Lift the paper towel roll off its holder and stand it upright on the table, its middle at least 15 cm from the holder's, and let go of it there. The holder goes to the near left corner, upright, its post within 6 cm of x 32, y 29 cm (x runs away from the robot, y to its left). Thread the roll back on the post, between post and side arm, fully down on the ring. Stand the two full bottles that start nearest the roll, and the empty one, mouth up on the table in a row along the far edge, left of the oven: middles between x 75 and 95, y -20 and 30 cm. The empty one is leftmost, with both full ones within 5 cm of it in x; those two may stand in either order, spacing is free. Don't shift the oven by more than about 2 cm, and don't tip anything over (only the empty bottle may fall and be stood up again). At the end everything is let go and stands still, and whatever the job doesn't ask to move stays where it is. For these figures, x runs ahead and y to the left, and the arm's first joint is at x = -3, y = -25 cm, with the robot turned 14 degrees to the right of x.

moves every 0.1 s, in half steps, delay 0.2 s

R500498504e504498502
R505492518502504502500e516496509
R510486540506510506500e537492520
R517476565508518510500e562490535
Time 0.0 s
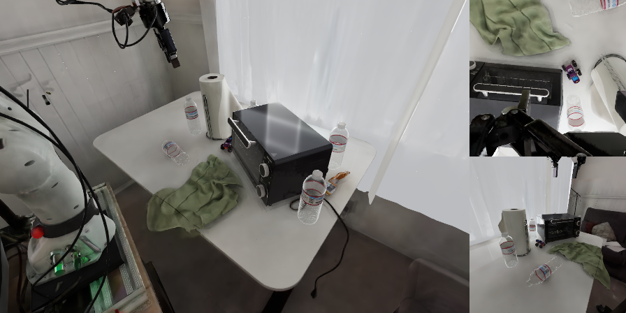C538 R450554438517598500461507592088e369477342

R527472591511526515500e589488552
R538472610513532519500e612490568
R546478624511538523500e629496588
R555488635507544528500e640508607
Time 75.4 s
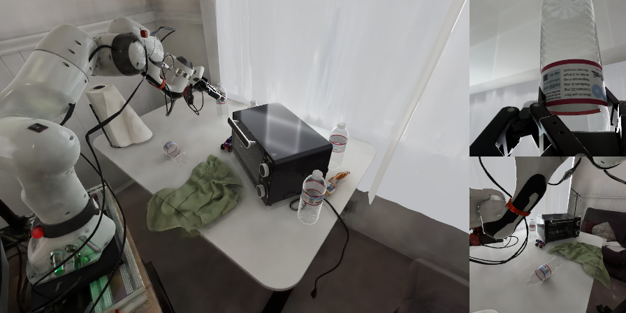C538 R478628541570567522470500595065e409537421

R498496498500502500513
R498492498
R498492498
R498492498
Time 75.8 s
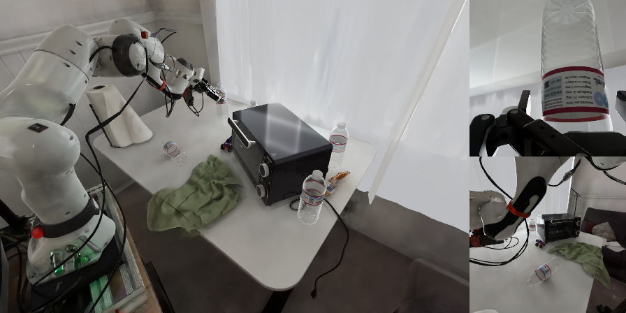C538 R478629541570568522470500595087e409537421

R500492498
R500492498
R500494498
R500496496
R500498496
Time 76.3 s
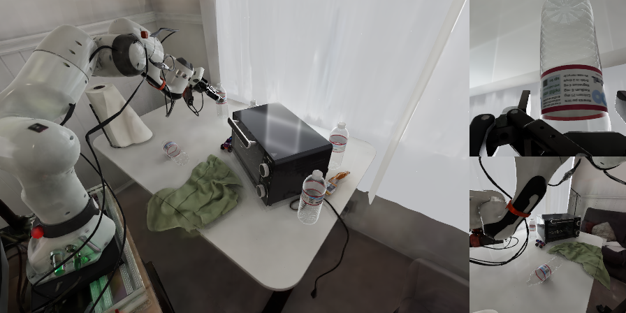C538 R478628541570568522470500595087e409537421

R486486491
R471472485
R453454478
R438442471
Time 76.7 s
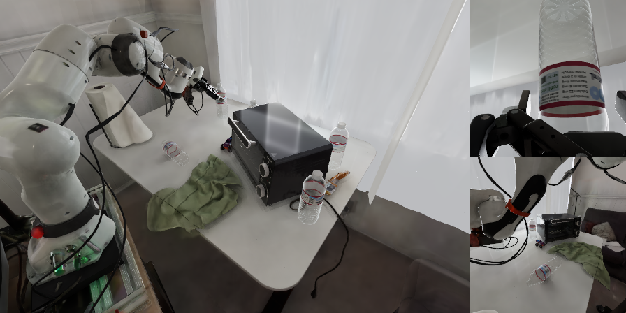C538 R477627541570567523470499595087e408535421

R440438463
R446440457
R465442442
R482442431
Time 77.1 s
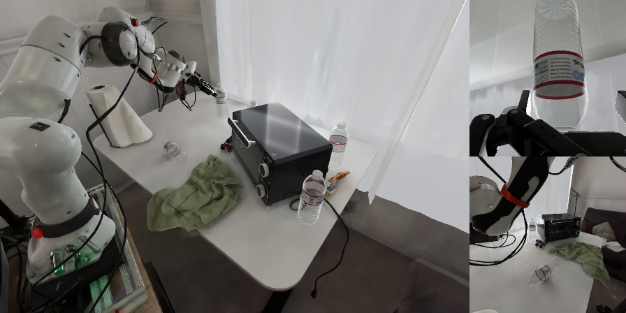C538 R468618540570567523470499596087e405527419

R502442416496508500500
R515442405496514500500
R525450399498530500500
R531460396498542500500
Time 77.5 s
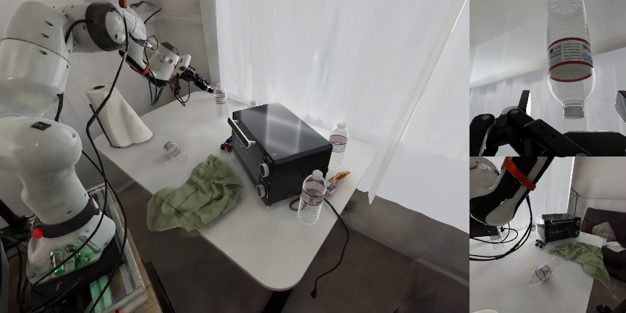C538 R467610532571568520474500597087e403517414

R539478402498550502500
R545492410500552500500
R556502423500552500500
R567506433500552500500
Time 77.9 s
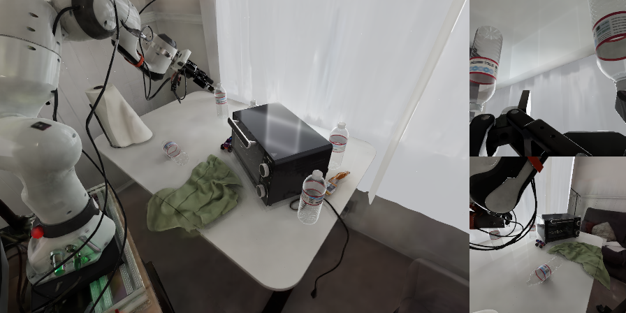C538 R472605519573568504494500600087e403511410

R573504446502554500500
R580506458502554500500
R584512464502554498500
R583518472502550498500
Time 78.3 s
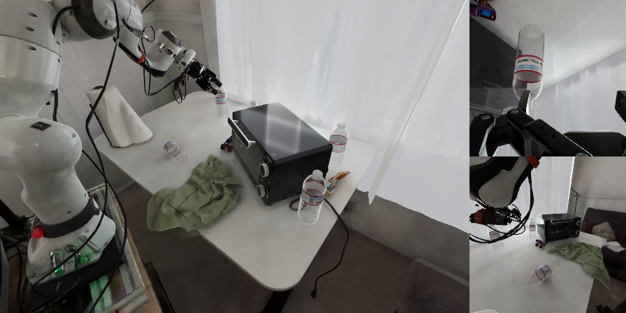C538 R481604505571568483522501598087e404512411

R566520489502538498500
R556524495502532498500
R548524498504528500500
R544522498504526500500
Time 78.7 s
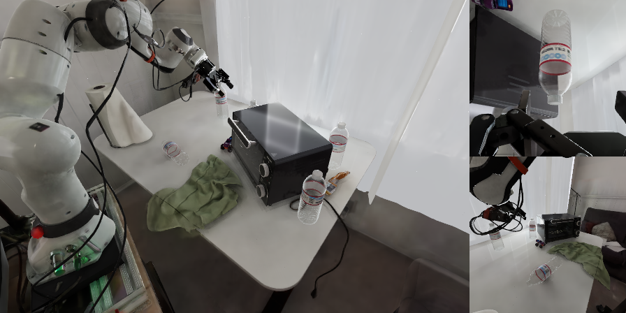C538 R492604497565567465546502589087e408519414

R542520500504522500500
R538518502502518498500
R532520504502514498500
R526522507502508500500
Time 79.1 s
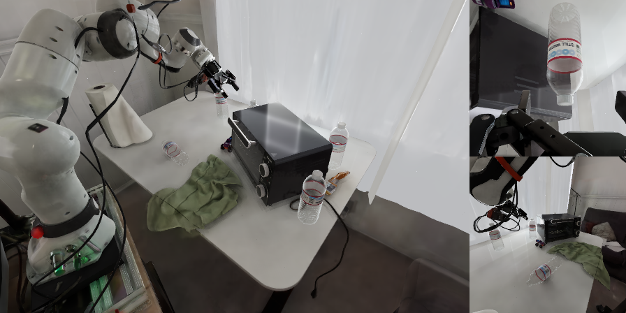C538 R496605494561568458556501583087e410525416

R524524507502506500500
R524524505
R524522503
R520518503
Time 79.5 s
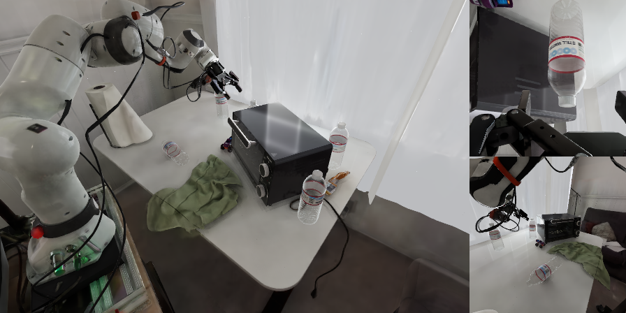C538 R498607493559567455559501580087e412529417

R516514507
R514512509
R513512511
R512512509
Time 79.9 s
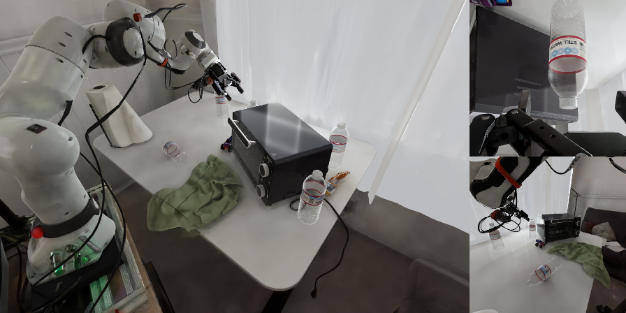C538 R500607493559567455560501580087e413530418

R512514509
R510512509
R508510508
R504506506
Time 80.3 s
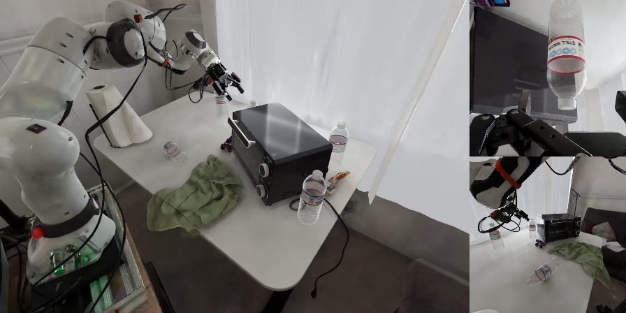C538 R500608493559567455560501580087e413531418

R502502504
hold
hold
hold
